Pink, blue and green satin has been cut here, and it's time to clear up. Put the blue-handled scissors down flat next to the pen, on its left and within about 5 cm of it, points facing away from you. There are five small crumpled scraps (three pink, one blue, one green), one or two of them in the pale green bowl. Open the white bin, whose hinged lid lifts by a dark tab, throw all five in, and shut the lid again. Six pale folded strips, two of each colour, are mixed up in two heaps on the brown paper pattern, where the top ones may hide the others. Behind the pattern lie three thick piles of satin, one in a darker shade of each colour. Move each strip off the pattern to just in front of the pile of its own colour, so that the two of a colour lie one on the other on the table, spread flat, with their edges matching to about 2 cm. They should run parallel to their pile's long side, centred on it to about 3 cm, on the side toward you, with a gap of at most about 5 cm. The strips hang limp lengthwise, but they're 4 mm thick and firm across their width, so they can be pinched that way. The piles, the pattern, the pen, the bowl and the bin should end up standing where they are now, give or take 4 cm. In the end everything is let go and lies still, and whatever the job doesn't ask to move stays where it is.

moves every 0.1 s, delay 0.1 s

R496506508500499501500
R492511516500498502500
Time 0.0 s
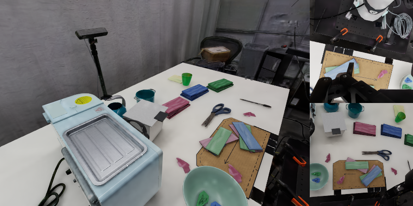C533 R617529350516595472453483413088e686473284

R483526536500492505500
R476538552500486507500
R470549566501478509490
R468556573502472510490
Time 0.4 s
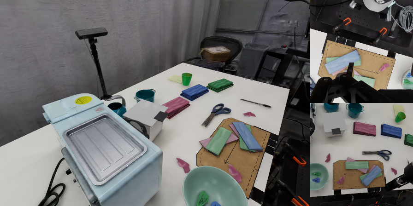C533 R611536359512596474461481410087e682471288

R467559575503466510476
R467559576505463510483
R467560575506461510486
R467559575507460509500
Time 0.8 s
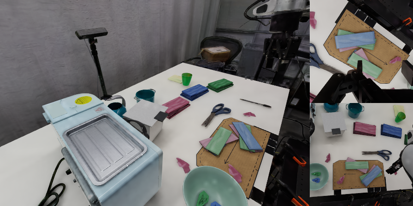C533 R601553380507598481493481402063e671467301

R468560574508459508500
R467561574509460507500
R466563572508462506500
R465566570507465505500
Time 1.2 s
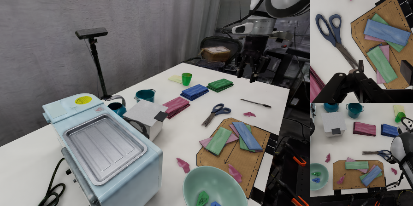C533 R593572400503600492532491406061e657467313

R468570564506470503500
R471573559505475502500
R478563544504483501500
R486551532502490501500
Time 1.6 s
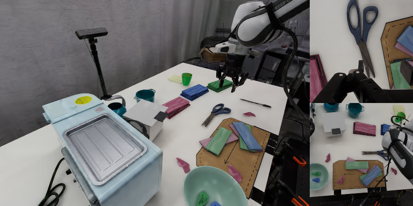C533 R585593416501600499558498419061e639471325

R491529521501495501500
R494512514500497502500
R494500510500498503500
R494495507500499503500
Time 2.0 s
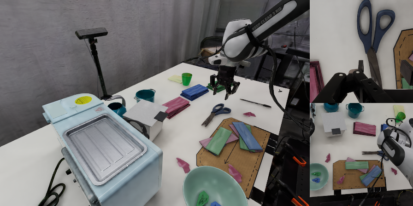C533 R584604421503600500562498422061e630476332

R495495506500499503500
R495496504
R497498503
R498499502
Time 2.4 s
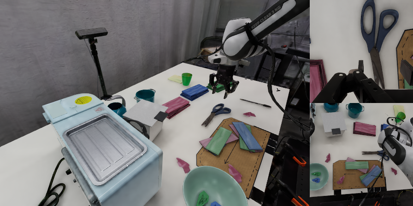C533 R582603422501600500563499422061e630476332

hold
hold
hold
hold
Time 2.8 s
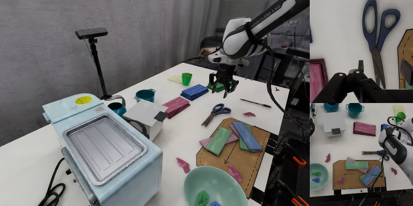C533 R582603422500600500563500423061e630477333

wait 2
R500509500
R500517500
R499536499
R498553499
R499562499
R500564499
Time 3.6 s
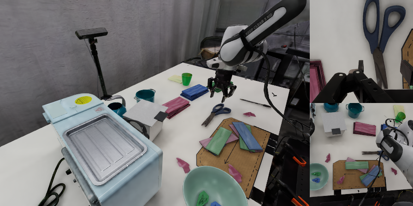C533 R581612422499600499563500422061e626479335

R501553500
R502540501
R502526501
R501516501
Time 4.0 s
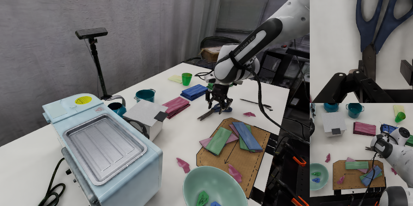C533 R582628421501600499563499422061e620486341

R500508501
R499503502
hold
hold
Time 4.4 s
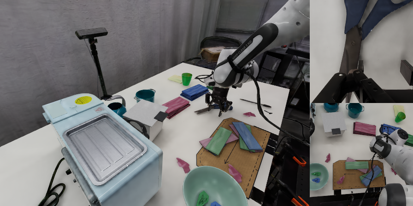C533 R582631421501600499563499422061e619487342

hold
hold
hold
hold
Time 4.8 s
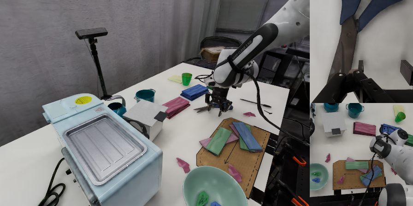C533 R582631421500600499563499422061e619487342

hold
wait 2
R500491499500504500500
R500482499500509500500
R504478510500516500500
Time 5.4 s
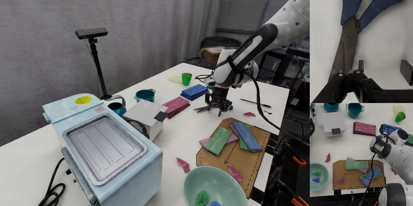C533 R582631421500600500563500422061e619488343

R508476519500522500500
R513480528499526499500
R515486533498527499500
R515493537497527499500
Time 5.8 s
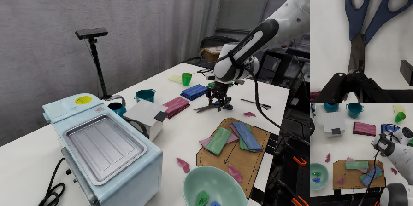C533 R584626428498600502548503412061e620487343

R515500539497527498500
R511509529497520498500
R506516518497513497500
R501520507497508497500
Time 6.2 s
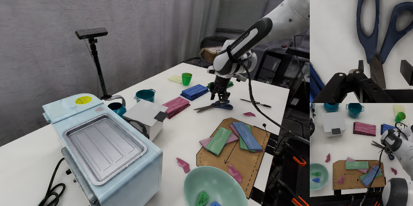C533 R588625439498600502528503404061e620490347

R498520501497505498500
R497513499498504498500
R497506499498504499500
R498500500499504499500
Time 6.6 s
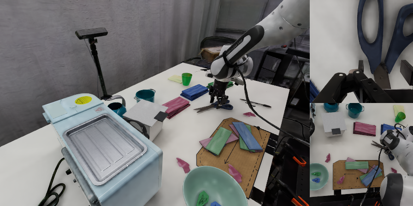C533 R589631440499600501525501403061e617494350

R498497500499503499500
R498497500499503499500
R499497499499503499500
R499498499499503499500
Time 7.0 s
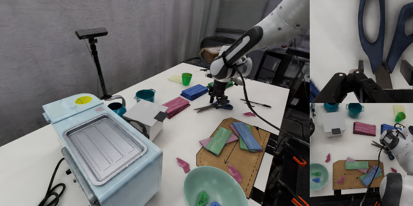C533 R588632440499600501524501403061e617495350

R500499498
R501499498
R501499498
R502499499
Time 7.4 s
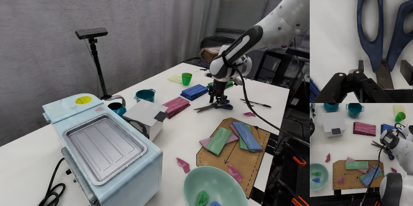C533 R588631440499600500521500402061e617495350

hold
hold
hold
R501499500500499499460
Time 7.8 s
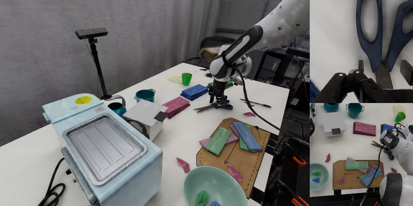C533 R588631440500600500522500402061e617495350

R501499500500499500460
R501499500500500500460
R501500500500500500460
R501500499500500500462
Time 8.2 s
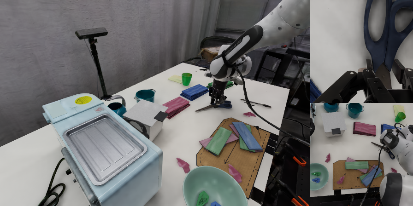C533 R588631440500600500522500402038e617495350

R501500499500500500462
R501500499500500500462
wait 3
R501491499
R501481499
R509468498500504500490
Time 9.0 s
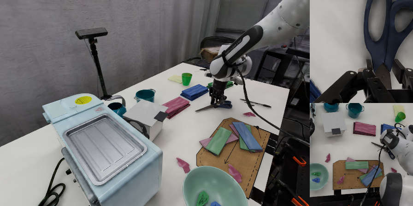C533 R588631440500600500522500402038e617494350

R517456497500507501490
R540454493500519501490
R561457488500529501490
R574468484500538501490
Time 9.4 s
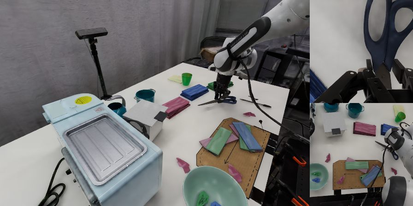C533 R595622442501600500511500401038e620490347

R578478481500543502490
R576487480500545502490
R572492482501546502490
R572500486502545502490
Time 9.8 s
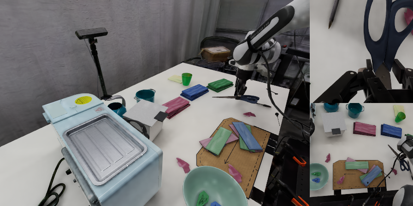C533 R621616438502600498469499405038e629483343

R573506491503544502490
R561517494504534503490
R549525497504524503490
R527531500504514503490
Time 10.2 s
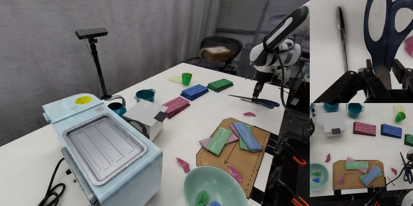C533 R643619434502600497434499425038e633481344

R510534504504507502490
R499531506504503501490
R496525507504500501490
R498518506504499501490
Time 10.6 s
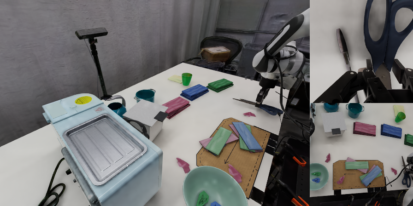C533 R648627432501600497427499432038e633483347

R499511506504499501490
R501506507504499502490
R500503508504499502490
R500502508504498502490
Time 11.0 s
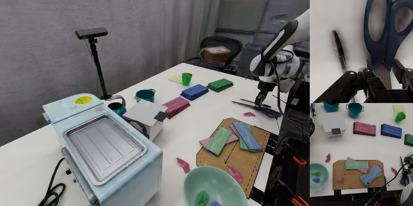C533 R648630431502600497426499432038e632485349

R500502508504498502490
R500502508503498502490
R500502508503499502490
R500501506503499502490
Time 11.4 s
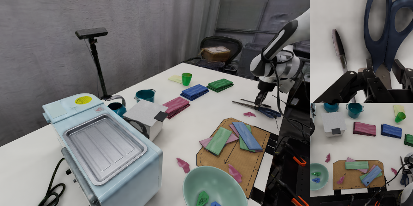C533 R648630432501600498427499432038e632485349

R500501505
R499501503
R499500501
hold
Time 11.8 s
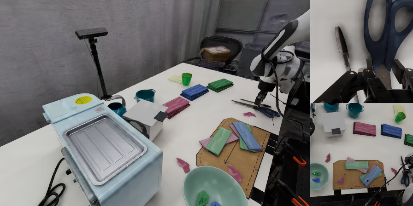C533 R648631433500600500427500431038e633485350

hold
R499500500500500500516
R499499500500500500516
R499499500500500500516
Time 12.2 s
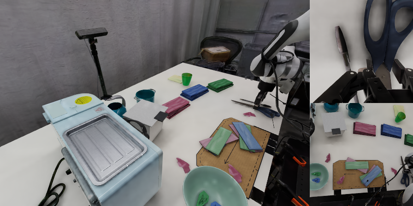C533 R648631433500600500427500431041e633485350

R500499499500500500509
R500489499
R500480499
R488463492
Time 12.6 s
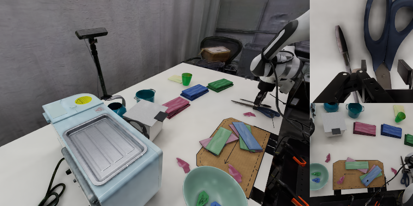C533 R648630434500600500427500431053e633485349

R477448482501499500500
R455445464501498500500
R438448448501498502500
R426458436502497504500
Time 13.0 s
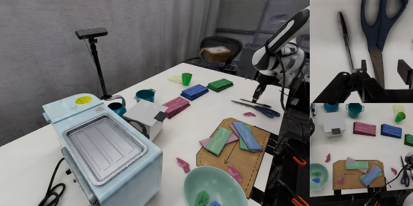C533 R641618434501600505430504429053e635479341

R423466431503497505500
R424474432505497505465
R426478434505497506465
R426482437506496508460
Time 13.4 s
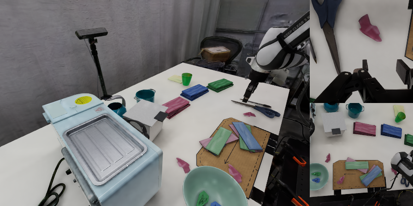C533 R616608419498600509433506426044e643470326

R425484439506495508460
R424487441505495509471
R424489443505495509481
R423492445504495509492
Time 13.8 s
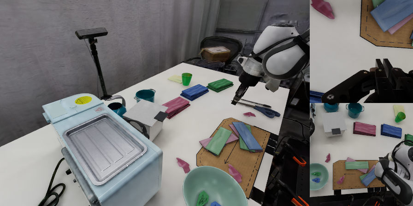C533 R591603403488598515438505422004e650468319

R424494447504494508500
R423497449503494508500
R422499451502495509500
R421504455500496508500
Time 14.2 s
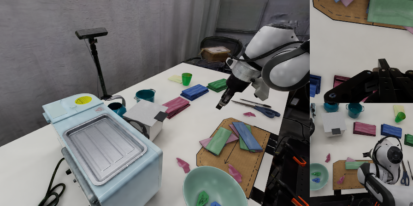C533 R566600388477595519444503417000e647468316

R419508459500496507500
R415512464500496506500
R412515469500495505500
R412521478500496504500
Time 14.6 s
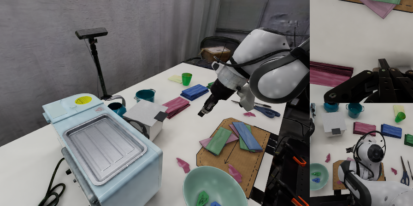C533 R542599375466593517448497415000e637470314

R412526487500496502500
R427531502
R440533513
R458531519
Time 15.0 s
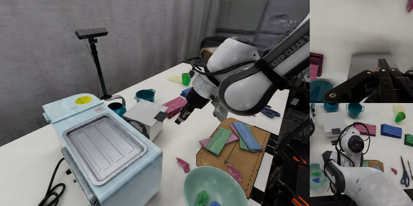C533 R519603369462591516451495413000e621476315

R469526519
R481518513
R488511507
R494507502
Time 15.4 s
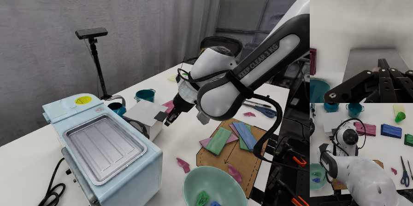C533 R510609374462591517451496413000e611482317

R497504499
R499504498
R499505498
R500505498
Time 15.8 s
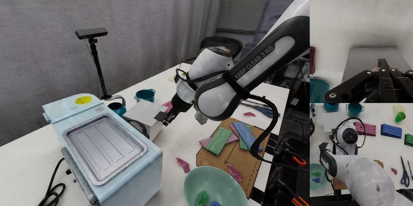C533 R509610374462591517451496413000e610483318

R500504499
R500502500
hold
hold
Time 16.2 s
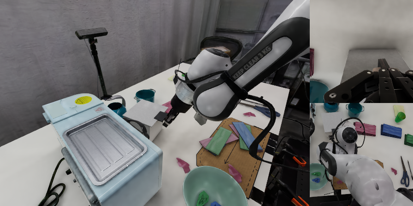C533 R509611374463592516452496413000e609484318

hold
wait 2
R501492499
R502485499
R502471499
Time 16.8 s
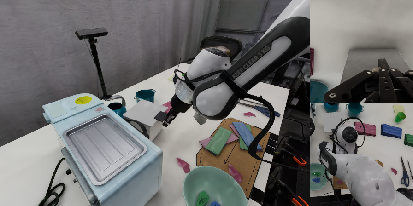C533 R509611374463592516452496412000e609484318

R502459499
R498444502
R495435503
R487430508
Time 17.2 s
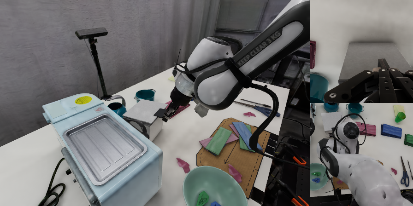C533 R508602374463592514453495412000e613480317

R482429511
R474435516501503500500
R468442520501503500500
R460451525502503499500
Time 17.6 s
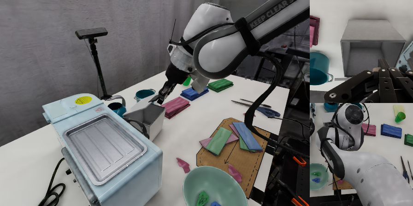C533 R502582378462591513454494411000e619477316

R454459530502504499500
R447470536503504498500
R442479541503504498500
R441489542503504498500
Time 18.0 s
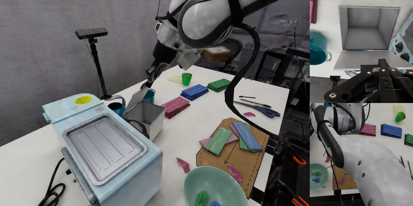C533 R490567383461591513454493411000e615480317

R441497540503504498500
R448503534502504499500
R454505528502504500500
R467505519501504500500
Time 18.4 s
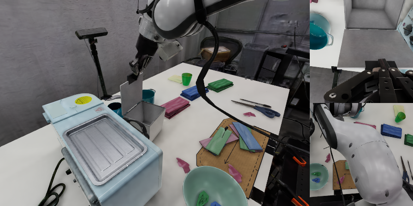C533 R477565393463592514454495411000e603490322

R478502512501504500500
R486500506500504501500
R491498503500504501500
R494498502500504501500
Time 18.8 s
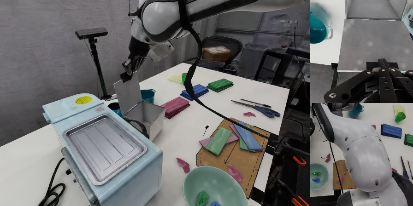C533 R471566397463592515454496411000e598497325

R496498501500504500500
R497499501500503500500
R498500502
R499501502
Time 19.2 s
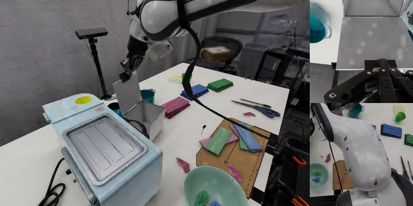C533 R470566397462591515452495412000e598498326

R501501502
R502501502
R502500502
R502499502
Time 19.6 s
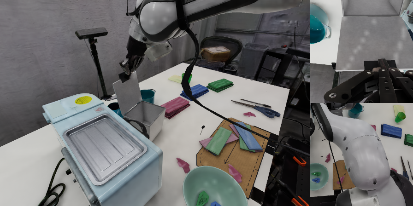C533 R470566397463591516451495413000e597498326

hold
hold
hold
hold
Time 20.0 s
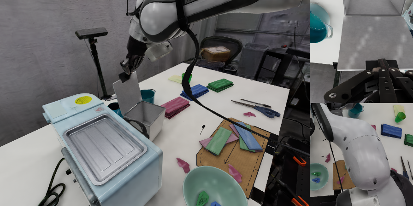C533 R470566397463591516451496413000e597498326

R509497494
R517495490
R536500475498502499500
R552505460496504498500
R564518444494507496514
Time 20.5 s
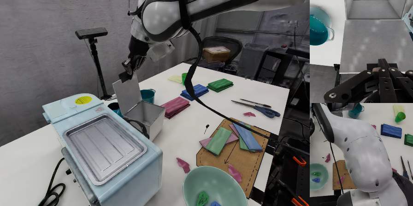C533 R473566396464592516451496413000e599495324

R572528435492509494507
R575539432491511493540
R575546432490513492540
R573551435490515491540
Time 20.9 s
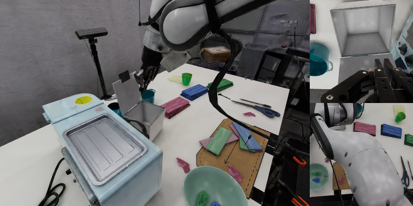C533 R489574379473596511442493419015e608484317

R570554438491516490532
R565556441492516490522
R562557442493516490512
R557560445495515491500
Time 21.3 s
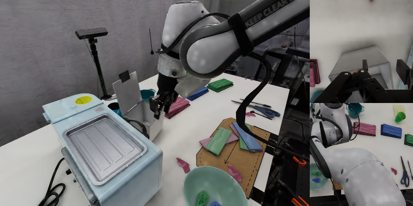C533 R506591361488599504430494429051e614480313

R554562448496515491500
R545565455497512493500
R537568462498510495500
R523562476499506498500
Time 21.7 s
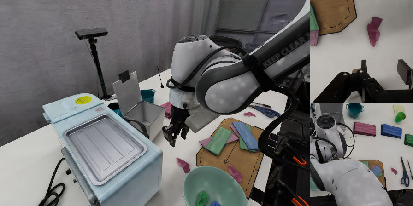C533 R520609346500600500420500440053e613480309

R513557486500504501500
R506544493499503502500
R503534496499503503500
R502524497499502503500
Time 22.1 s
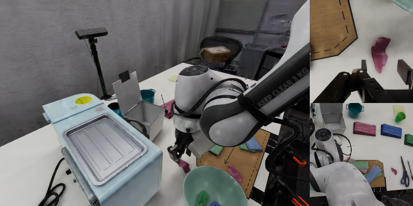C533 R524625342503600501419503442053e607484308

R502517498499502503500
R502512498498502503500
R502509498498502503500
R502507499498501503500
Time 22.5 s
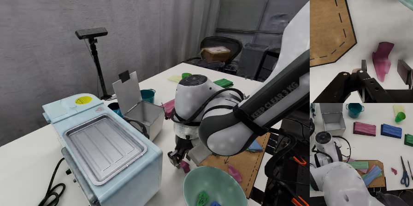C533 R525630341503600501418503442053e604486308

R501506499499501503500
R501506499499501503500
R501507499499501503500
R502507498499501503500
